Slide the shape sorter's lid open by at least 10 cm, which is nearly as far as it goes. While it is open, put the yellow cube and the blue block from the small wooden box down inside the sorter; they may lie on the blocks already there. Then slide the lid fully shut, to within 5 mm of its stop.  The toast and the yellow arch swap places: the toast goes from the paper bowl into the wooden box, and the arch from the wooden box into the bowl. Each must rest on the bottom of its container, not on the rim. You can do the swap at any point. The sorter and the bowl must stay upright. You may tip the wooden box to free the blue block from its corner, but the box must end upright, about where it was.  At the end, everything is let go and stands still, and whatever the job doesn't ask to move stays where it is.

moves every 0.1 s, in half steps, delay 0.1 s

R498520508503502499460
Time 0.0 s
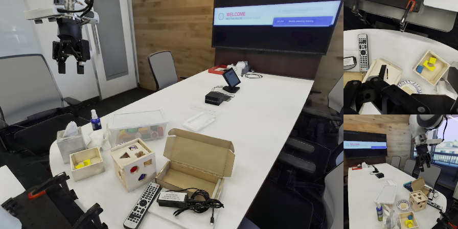C527 R414543403493595468411508544088e386448313

R498542514503504497460
R489584520508512494460
R483618522511520491460
R475648519517528487463
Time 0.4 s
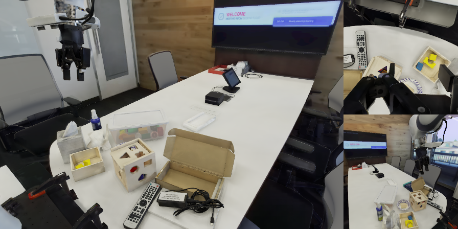C527 R414550405494596471412508546061e386448314

R469662517521534486472
R468666515524540483482
R468666515527544481492
R470664515528546479500
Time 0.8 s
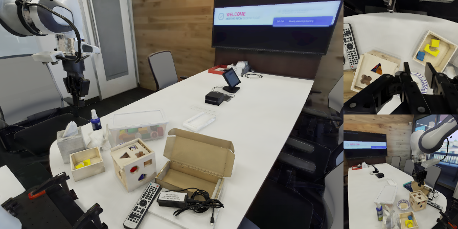C527 R410574409497599483421508560028e388448319

R474664515528544479500
R474664517527542481500
R473666519526542483500
R472658521523538488500
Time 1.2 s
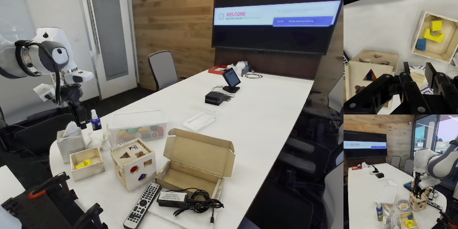C527 R407598411508600498435507576029e394450331

R476652522521534492500e560572652
R478636522516528495500e533576645
R479624525512524495500e508578637
R485598520508518496500
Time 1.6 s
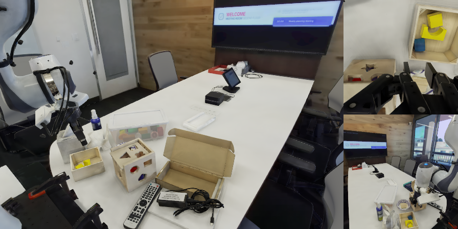C527 R404616412513599506447502585029e402457347

R491572516505512497500
R497540516505508497500
R501518515504506499500
R501506515504504499500
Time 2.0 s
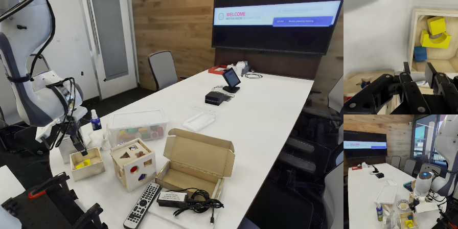C527 R402627412515599507451501587029e401464359

R502500513
R501500511
R501500509
R500500506
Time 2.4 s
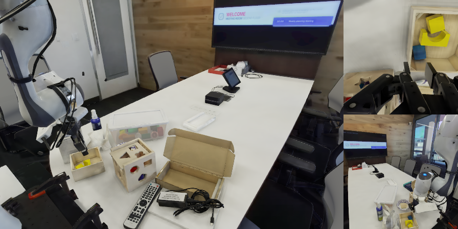C527 R402627413515599507452501588029e400465360

R499502504
hold
hold
hold
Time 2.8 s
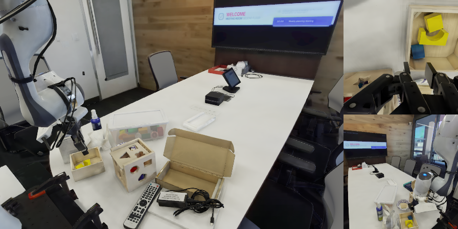C527 R402628413515598508453500588029e400465361

hold
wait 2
R506516502
R511534504
R517556506
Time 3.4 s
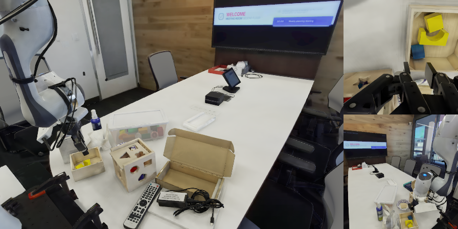C527 R403628414515598508453500588029e400466362

R519574506
R517584507
R513588511
R513588506
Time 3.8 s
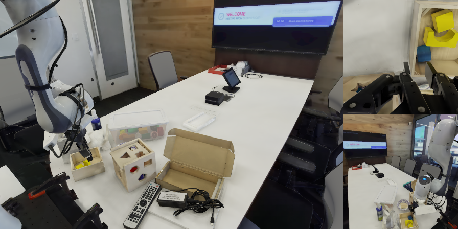C527 R406637413515598508453500588029e400473369

R514586502
R515578499
R515568499
R511558504e570550518
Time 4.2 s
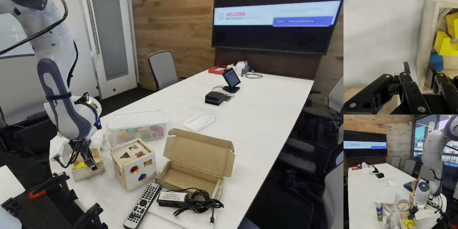C527 R408648412517598508452501588029e400483377

R506552506e584542508
R505544510
R507538511
R505524512
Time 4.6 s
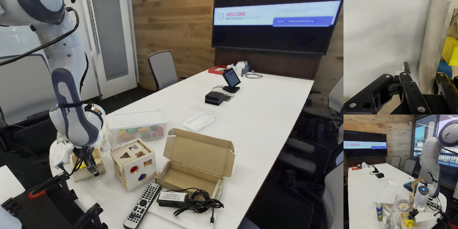C527 R409656411515599507452501588029e407489380

R498514512e537512495
R496506511e530504493
R497500510
R502498507
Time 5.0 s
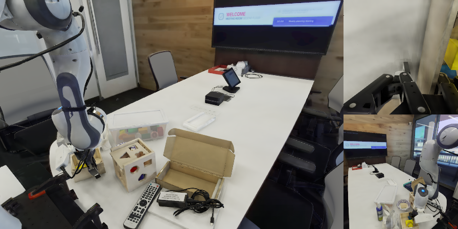C527 R409659412515599507453500588029e411492380

R503496505
R503496505
R501496503
hold
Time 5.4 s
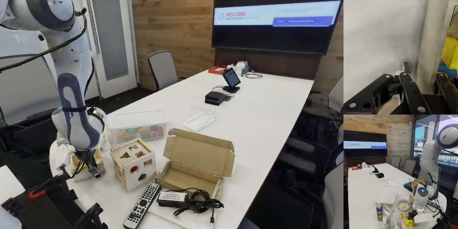C527 R409659412515599508454500589029e412492380

hold
hold
hold
hold
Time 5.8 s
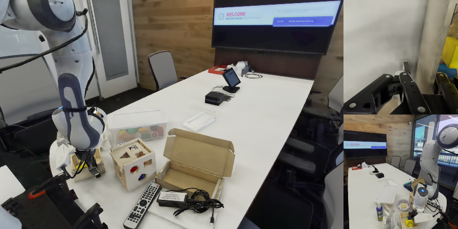C527 R410659413515599508453500588029e413492380

hold
hold
hold
hold
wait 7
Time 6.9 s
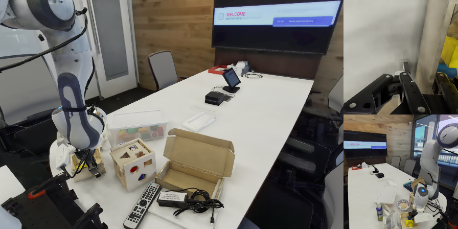C527 R410658412515599508453500588029e413492379

hold
hold
R498504512500498500524
R495506523500498500524
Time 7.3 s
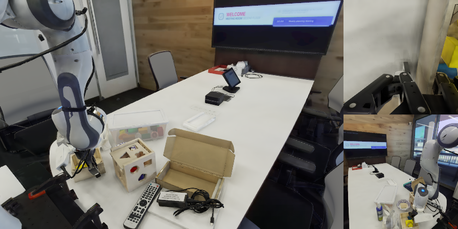C527 R410658412515599508453500588030e413492379

R492508531500498500521
R491510535500498500512e502514507
R493510527e504514506
R496512520
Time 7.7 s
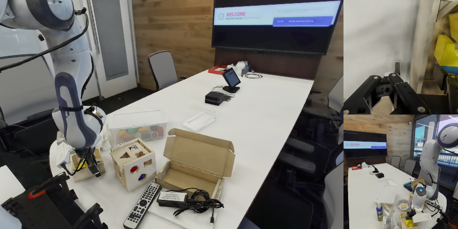C527 R409658415515599508452501588053e412492380

R496492505
R496474494
R491446489
R488420486
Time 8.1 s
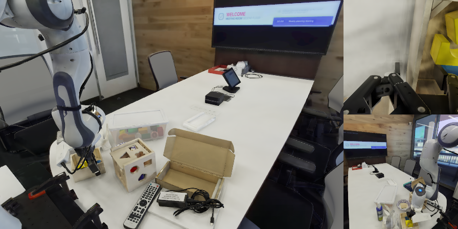C527 R408657416516598507452501588053e412490379

R483410488
R480408491498502506500
R465430512493504510500
R450450530486504517500
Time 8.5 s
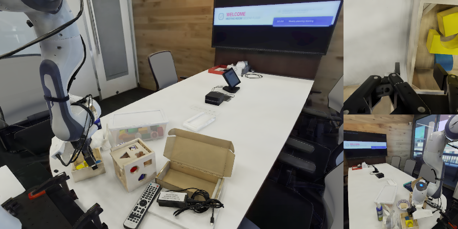C527 R407646415515599506453502588053e410481374

R440474542483504520500
R442490542481504519500
R455500534486504517500
R467506536492504512500
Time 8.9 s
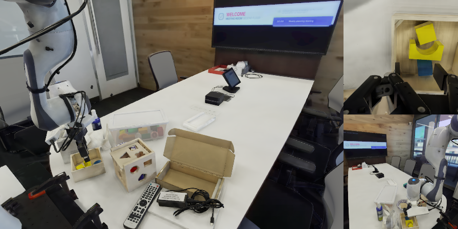C527 R398640419508600497456506589053e412477370

R482512530495502509500
R491516527498502506500
R496516524
R499514523
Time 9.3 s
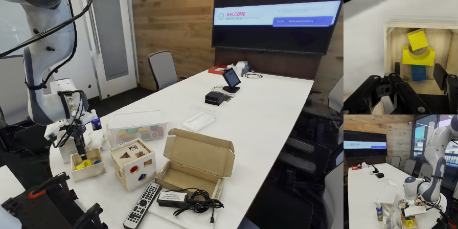C527 R395639421504600493456508589053e414478369

R499514523
R499512523
R500512519
R500510513
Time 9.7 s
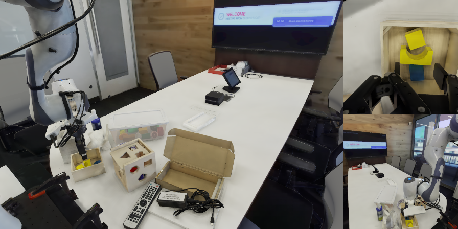C527 R395640422504600494456507590053e415479370

R500506506
hold
hold
R501496498
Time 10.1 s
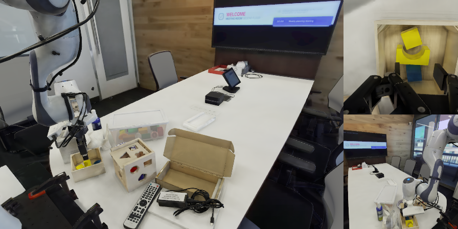C527 R395642424503600494457507590053e416481371

R501496498
R501496498
R501496498
R501496498
R501496498
R503496499
R503496499
R503496499
R501496498
R501496498
R501496496
R501498496
R499498496
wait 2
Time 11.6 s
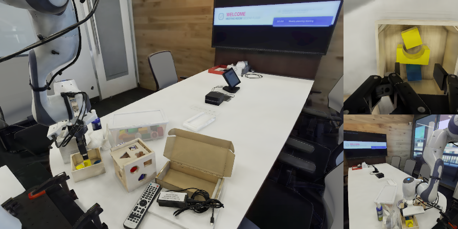C527 R395641423503600494456507590053e416480371

hold
hold
hold
R501522504504502501520
R501542509505502504520
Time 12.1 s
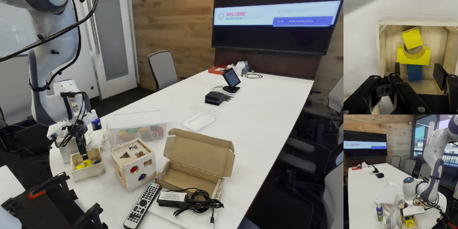C527 R395641423503600494456507589054e416480371

R499564508507504504517
R495584509506504506508
R490586511504504506500
R489580515503504505500
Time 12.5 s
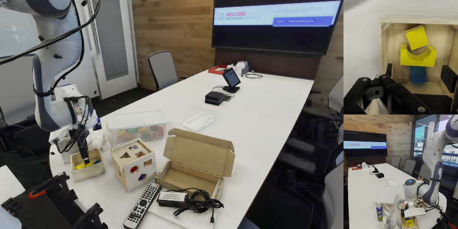C527 R396646422503600495456506589073e416483373

R489568513503504503500
R491558510505504504500
R491544510505504504500
R493532508
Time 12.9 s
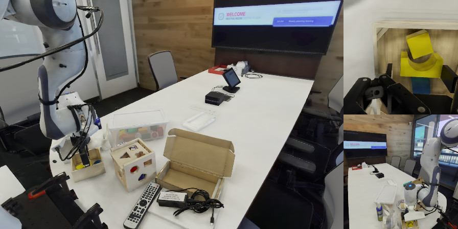C527 R396653422503600496456505590073e415489377

R494530504
R495530503
R495530503
R495530503
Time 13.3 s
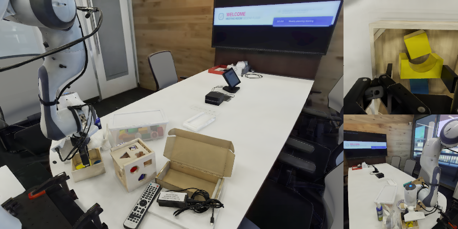C527 R395654422502600497456504590073e415490378

R497530501
R498528499
R499528497
R499526497
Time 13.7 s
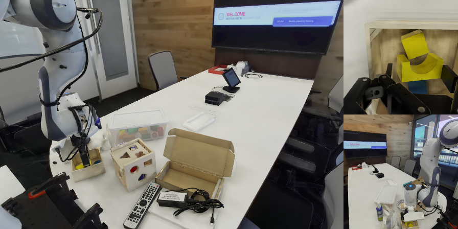C527 R395654423502600498457503590073e415490378

R499526496
R499508491
R498488487
R498478493
R499466497
R498468499
R501474498
R500482494
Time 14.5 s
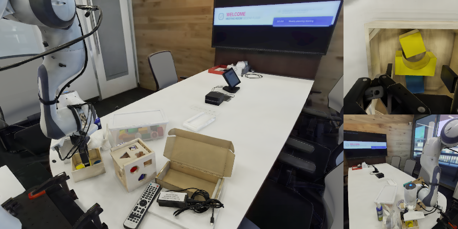C527 R395652424502600498457502590073e415489377

R501486492
R499488491
R501490492
R500490494
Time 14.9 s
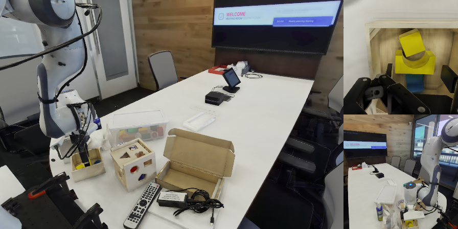C527 R395651423502600498458503591073e415488376

R501492496
R501496498
hold
hold
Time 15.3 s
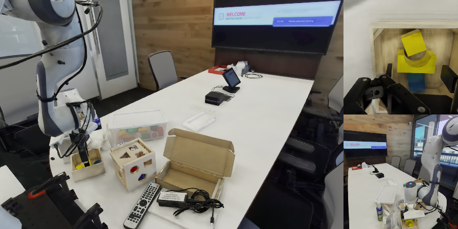C527 R395650423501600497458503591073e416487375

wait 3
R499514508504500501500
R498526514508502502500
R498534514508502502500
R498544514508500502500
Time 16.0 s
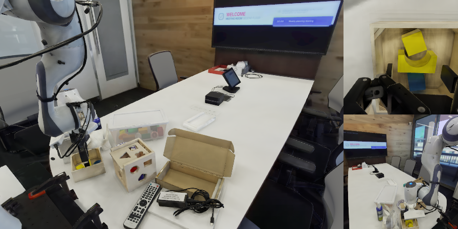C527 R395650423501600497457503590073e416487376

R495546509506502502500
R492546506
R491538508506502502500
R493530510506502502500
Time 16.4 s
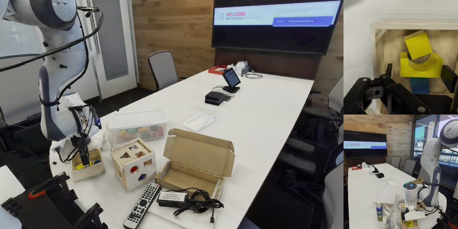C527 R395653422500600498457502590073e415489377

R495526509
R496526507
R496526507
R496526507
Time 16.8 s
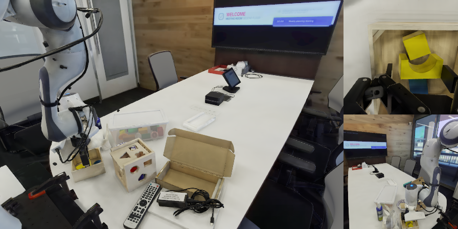C527 R395654422500600499457501590073e415490378

R496524505
R498522499
R499520496
R501518492
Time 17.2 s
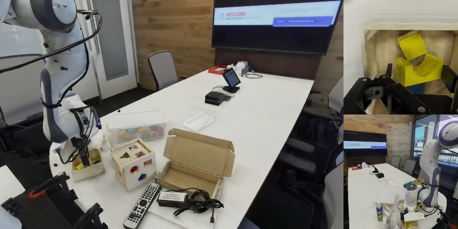C527 R394655424499600501457499590073e414491379

R502514494
R499506502
R501500504
hold
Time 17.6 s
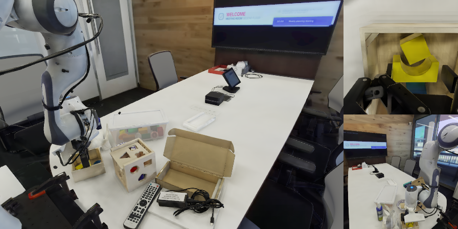C527 R394657423500600500458500591073e414493380

hold
hold
R500498500500500500460
R500498500500500500460
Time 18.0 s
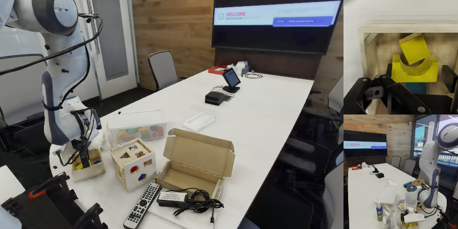C527 R394657423500600500458500591071e414493380

R500498500500500500460
R498492499500500500460
R497480495500500500460
R497466489500500500460
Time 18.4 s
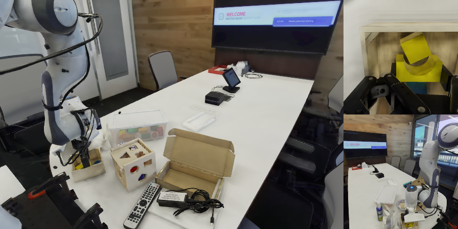C527 R395657423500600500458500591062e414493380

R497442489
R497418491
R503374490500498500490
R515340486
